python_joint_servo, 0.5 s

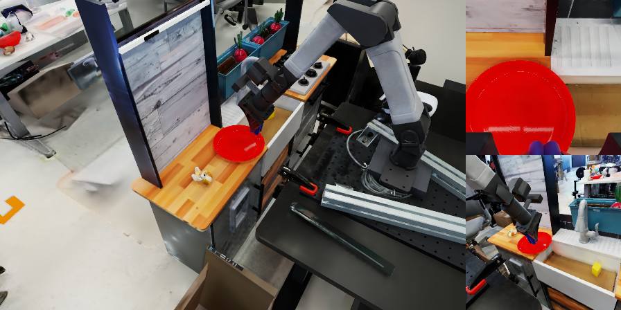R joints -1 127 66 2 -1 -1, 440 -8 191, 52 1 -85, 0 -100 -1, 32. Camera 90 680 880, 37 -57 -74, -84 -54 0
arm.servo_j([-0.024, 2.219, 1.160, 0.032, -0.024, -0.019])
arm.gripper.move(0.032)

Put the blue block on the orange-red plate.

arm.servo_j([0.122, 2.368, 1.437, -0.212, 0.047, 0.114])
arm.gripper.move(0.022)
